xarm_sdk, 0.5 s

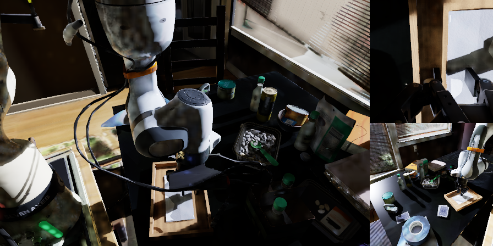R 353 -82 29, -3 1 -100, -89 45 4, 38. Camera 161 -406 623, 37 66 -65, 86 -51 -3
arm.set_servo_cartesian([352.6, -81.9, 29.1, 177.8, -0.1, -116.9])
arm.set_gripper_position(368)

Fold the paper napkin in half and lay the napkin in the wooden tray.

arm.set_servo_cartesian([352.6, -81.9, 65.8, 177.8, -0.1, -116.9])
arm.set_gripper_position(481)
